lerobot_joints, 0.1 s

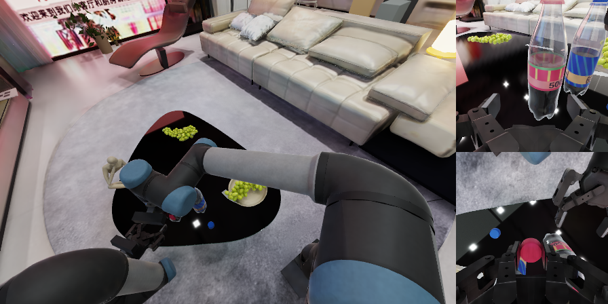R joints -151 -79 97 -109 -90 -111, 423 136 212, 0 0 -100, 64 77 0, 28. L joints -176 -53 137 -230 -141 27, 482 221 115, 57 -75 -34, -80 -61 1, 85. Camera 68 51 855, 57 -30 -76, -55 -83 -9
{"right_j1.pos": -151.2, "right_j2.pos": -78.6, "right_j3.pos": 97.1, "right_j4.pos": -108.6, "right_j5.pos": -89.9, "right_j6.pos": -111.4, "right_grip.pos": 33, "left_j1.pos": -176.5, "left_j2.pos": -52.8, "left_j3.pos": 137.1, "left_j4.pos": -230.4, "left_j5.pos": -141.5, "left_j6.pos": 27.1, "left_grip.pos": 100}

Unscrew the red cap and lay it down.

{"right_j1.pos": -151.1, "right_j2.pos": -74.6, "right_j3.pos": 103.8, "right_j4.pos": -119.1, "right_j5.pos": -89.9, "right_j6.pos": -111.3, "right_grip.pos": 0, "left_j1.pos": -168.1, "left_j2.pos": -54.2, "left_j3.pos": 131.8, "left_j4.pos": -216.9, "left_j5.pos": -148.0, "left_j6.pos": 35.8, "left_grip.pos": 100}
